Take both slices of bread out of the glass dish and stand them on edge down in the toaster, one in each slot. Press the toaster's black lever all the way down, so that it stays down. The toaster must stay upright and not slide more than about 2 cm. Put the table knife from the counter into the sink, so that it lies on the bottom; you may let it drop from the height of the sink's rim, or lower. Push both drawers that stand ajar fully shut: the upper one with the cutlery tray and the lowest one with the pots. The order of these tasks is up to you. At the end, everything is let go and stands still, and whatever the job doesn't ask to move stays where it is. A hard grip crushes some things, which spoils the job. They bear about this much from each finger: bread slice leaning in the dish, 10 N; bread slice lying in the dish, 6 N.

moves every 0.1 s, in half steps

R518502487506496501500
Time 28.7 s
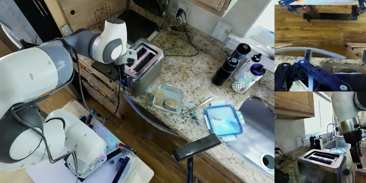C564 R471701353494595470423515562087e422592275

R539506474512492502500
R559508463519490503500
R572506453522488501500
R577504448524486499500
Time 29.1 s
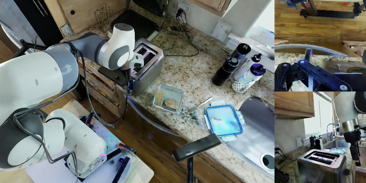C564 R479703350491597476421508560087e422592273

R576500451524484497500
R575500457526484496500
R575500461526484496500
R578502467525484494500
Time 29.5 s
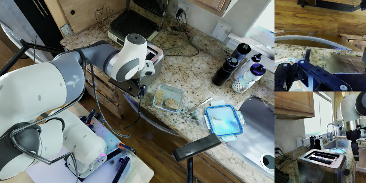C564 R490704345491599487417500556087e422592270

R581504470523484495500
R580506478523484495500
R581508484523484495500
R583510490521484495500
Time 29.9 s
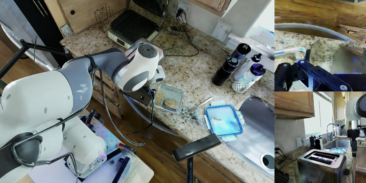C564 R501705343493600499413494549087e424592269

R584514496520484497500
R585518504520486497500
R587518514520486499500
R587514526520488499500
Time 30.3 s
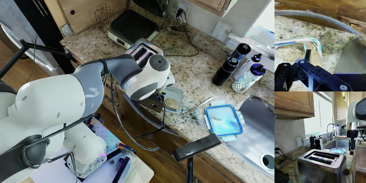C564 R512707342495599509410491543087e429591271

R586514534518488501500
R565508531512490500500
R559508532510490501500
R555506532510492501500
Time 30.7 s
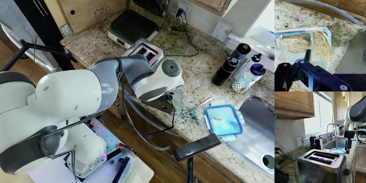C564 R521709345494599515408489538087e436590276

R553506533512492500500
R544504526510494499500
R540504523508496499500
R533502521508496499500
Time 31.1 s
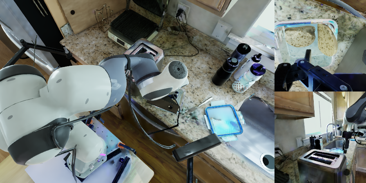C564 R526710347494598519407487536087e440590280

R531500522508496499500
R531500520508496499500
R531500520508496499500
R531500518508496499500
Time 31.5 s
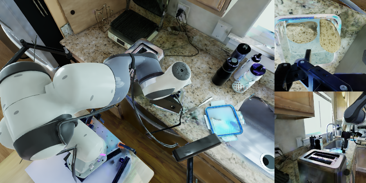C564 R529710349494597522407486534087e443590282

R529500518508496499500
R524500515506496497500
R520500513
R516498512
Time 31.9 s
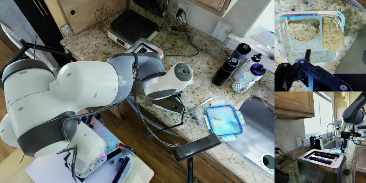C564 R531711349494597523407486533087e444590284

R512496510
R512496510
R512496510
R511498508
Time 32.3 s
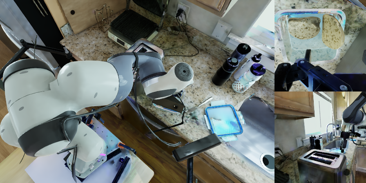C564 R531710350494597524406486532087e444590284

R509500505
R505500503
hold
hold
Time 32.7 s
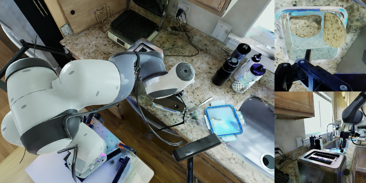C564 R532711351494597524406487532087e445590285

hold
hold
hold
R486510504497500494462
R477520511496500488462
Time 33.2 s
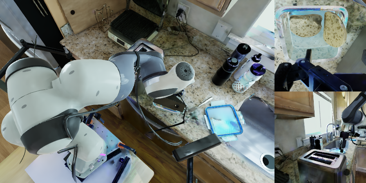C564 R533711351495597524406488532078e445590285

R464532515493500483464
R450542517491500481480
R451548513490502483495
R459550510492502485500
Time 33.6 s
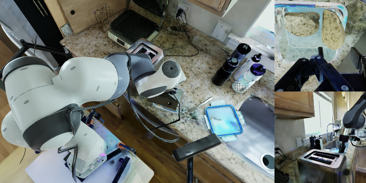C564 R528717355503597522405496531050e445590287

R472550504495502491500
R486552502495502495500
R492550501495504497500
R497548505
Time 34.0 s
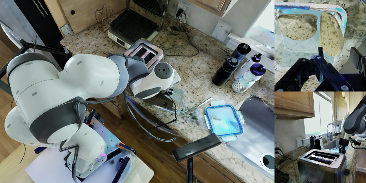C564 R526723356506598520405500531050e446590290

R496540503
R496534503
R496524501
R496516501
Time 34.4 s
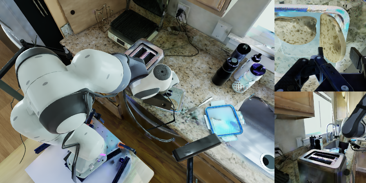C564 R526728357507598520405500532050e449591295

R498508500
R498504500
R507500495500498500484
R513498494500498500484
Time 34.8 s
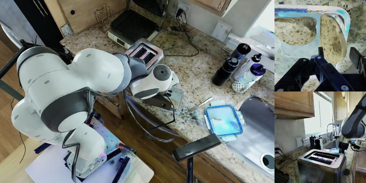C564 R527729357507598520405500532041e449591295

R519498491500500500485
R513498494
R513500494
R513500494
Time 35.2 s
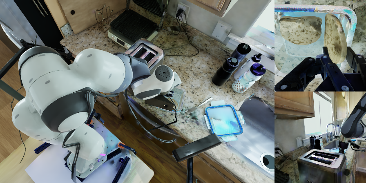C564 R529728356508598520405501533034e450591296

R515500492
R517500492
R511500492
R505500493
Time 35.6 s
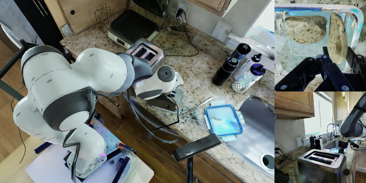C564 R532728355508598520406501533034e451591296

R499502494
R497502494
R495500495
R495500497
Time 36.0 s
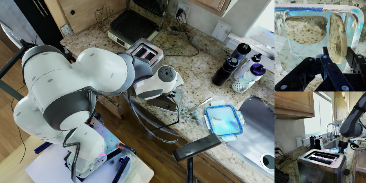C564 R532728355508598520405501533034e451591297

R497500496
hold
hold
hold
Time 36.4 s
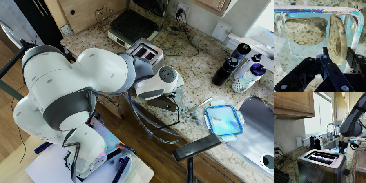C564 R532728355507598519405500532034e451591296

hold
hold
hold
hold
hold
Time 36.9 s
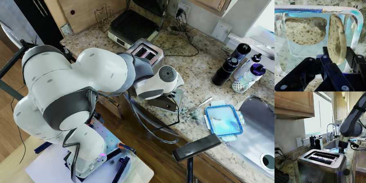C564 R531728355507598519405500532034e451591296

hold
hold
R500500500500500500477
R500500500500500500477
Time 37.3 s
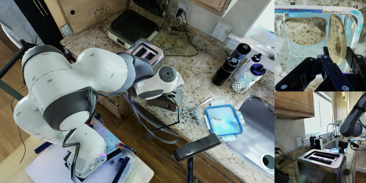C564 R532728355507598519405500532025e451591296

R500500500500500500479
R500500500500500500494
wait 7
R500474500
R500448500
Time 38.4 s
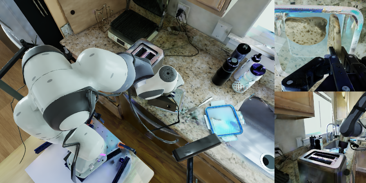C564 R532728355506598519405500532011e450591296

R500406500
R496370499
R481348511502508500500
R467342521504512497500
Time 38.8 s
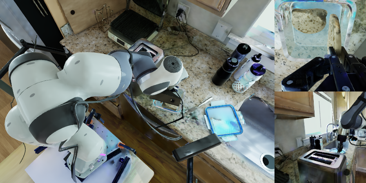C564 R533716356505598519405499531011e446590290

R453350537502518498500
R446362546499522496500
R445372552497526496500
R447378554497526496500
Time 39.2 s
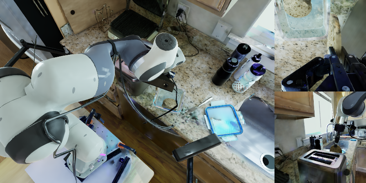C564 R525692366507598520408498540011e436590279

R451390553497526496500
R454400549497526496500
R460422542495524497500
R465438537495522497500
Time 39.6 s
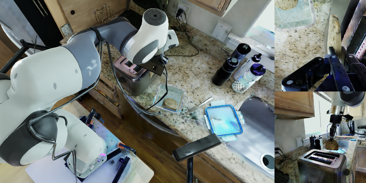C564 R517679376508598520413497549011e431590278

R467456535495520495500
R465466535495518495500
R461476538497518494500
R461484540497518494500
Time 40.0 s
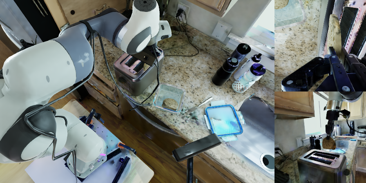C564 R510674383509598519417497555011e430590279

R473488526497514494500
R477496523497512494500
R483500523497512494500
R483502525497512496500
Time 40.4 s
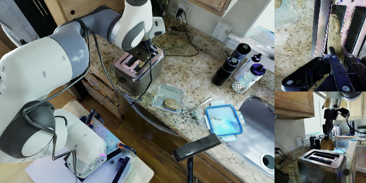C564 R505674387510598518419498559011e429590279

R487502522497510494500
R494510517497508494500
R502514514497506494500
R506518511497506494500
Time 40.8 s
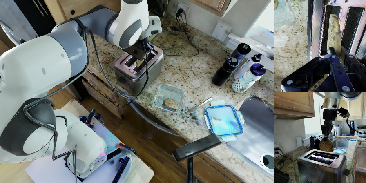C564 R503675389510598517420498560011e429590280

R506520511499506494500
R506520513499506494500
R504522512499506494500
R503518510499506494500
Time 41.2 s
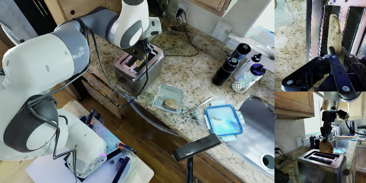C564 R503677390510598516420498560011e430590282

R505512507501506494500
R505508505501506492500
R505504503501504492500
R504504501501504492500
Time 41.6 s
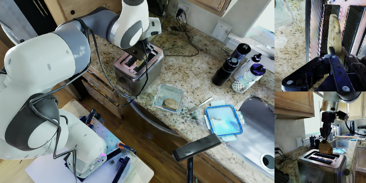C564 R503678390510598516421498561011e430590282

R504504501501504494500
R502506500501504496500
R502504498
R501500496
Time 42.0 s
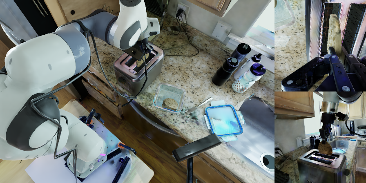C564 R503679391513598516421500562011e431590282

R501498496
R502496498
R500496498
R498496498
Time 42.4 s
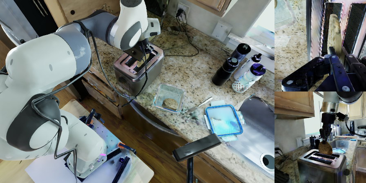C564 R503679391513598517422500562011e431590282

R498496498
R498496498
R498498500
R498500502500502500500
R497502507
R497502508500504498500
R497510507
R499520506
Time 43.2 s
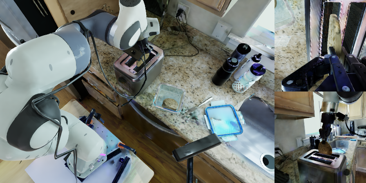C564 R503679391513598517423500563011e431590282

R499532504
R501544504
R501558504
R501566506
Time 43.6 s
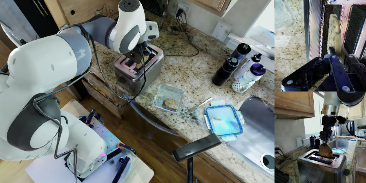C564 R503684391514598517423500563011e431590282

R501556508
R503554510
R503550510
R503548510
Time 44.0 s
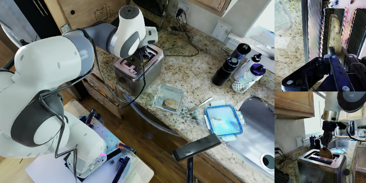C564 R503690391514598517423500563011e432590284

R503540510
R503536510
R503532510
R503532510
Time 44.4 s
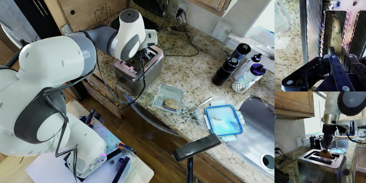C564 R503694391514598517423500563011e433590285

R503532510
R503530508
R505530507
R505526507
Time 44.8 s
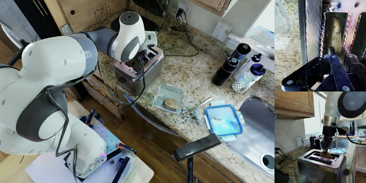C564 R502696391514598517423500563011e434589286

R505524509
R505520509498502502507
R505516507498502502507
R505516507498502500506
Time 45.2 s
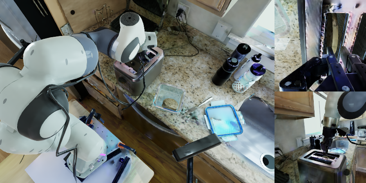C564 R503697391514598517423500563018e434589287

R505514507
R505514507
R505514507
R505510505
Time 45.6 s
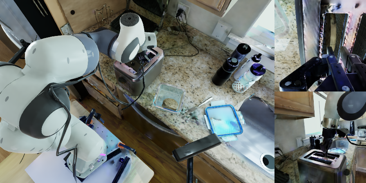C564 R502699391513598517423500564018e435589288

R507504505
R507498503
R506494501
R504494501
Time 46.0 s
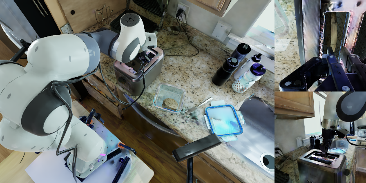C564 R503699392514598516423500564018e435589289

R502496500
hold
hold
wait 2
R499474496
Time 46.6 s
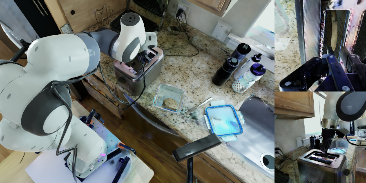C564 R503699392514598516423500564018e435589289

R501448496
R520442487498500502540
R539444474498502502540
R553460462499504504540
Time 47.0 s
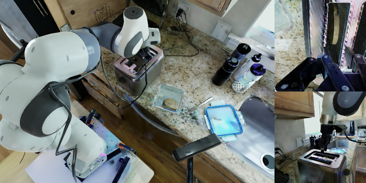C564 R507693392513598515425500566037e435589289

R562474455499502504540
R564484454499500504540
R562492457499500504532
R561500463499500504520
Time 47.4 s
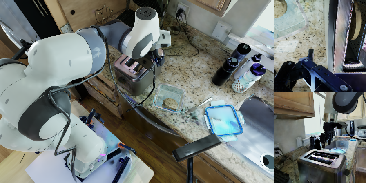C564 R517690385513598513428500569083e436589288

R562506467499498506508
R564510471499498506500
R567514472497498507500
R567516474499500506500
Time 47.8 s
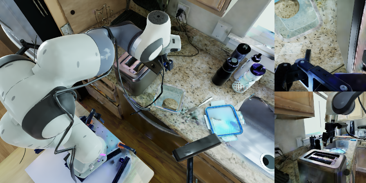C564 R527691379512599511430501571087e440590290

R565518475499500508500
R565520475499500508500
R563520475499500508500
R563522477499500508500
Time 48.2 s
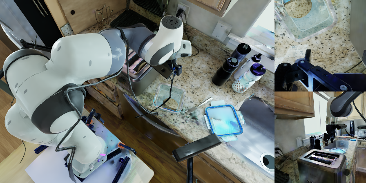C564 R537694374511599508432501573087e445590294

R562524479501500508500
R562526479501500508500
R560526481501500510500
R560528481503500510500
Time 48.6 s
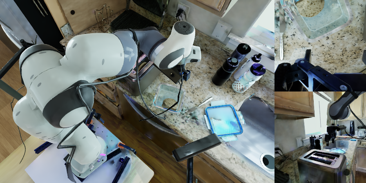C564 R547698369509599505434502575087e450592298

R560528483503500510500
R560530481503500508500
R560530481503500508500
R560530483503500508500
